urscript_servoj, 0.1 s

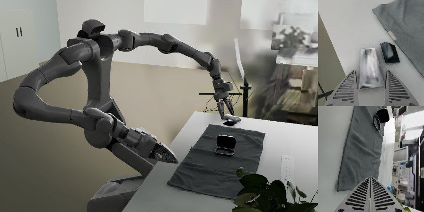R joints -131 -66 10 -133 -34 -21 13, 254 -270 102, 85 22 -48, 46 13 88, 0. L joints -1 64 117 -49 -64 21 -47, 346 527 24, 38 -22 -90, -50 -86 0, 84. Base. Camera 633 -1476 811, -33 88 -34, 94 35 0
servoj([-2.2829, -1.1575, 0.1823, -2.3268, -0.5913, -0.3664, 0.2325]) # right
rq_move(255) # right
servoj([-0.0112, 1.1132, 2.0486, -0.8610, -1.1175, 0.3591, -0.8140]) # left
rq_move(77) # left
set_base([0.000, 0.000, 0.0000])

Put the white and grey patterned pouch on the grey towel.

servoj([0.0029, 1.1020, 2.0459, -0.8426, -1.1225, 0.3501, -0.8140]) # left
rq_move(75) # left
set_base([0.000, 0.000, 0.0002])
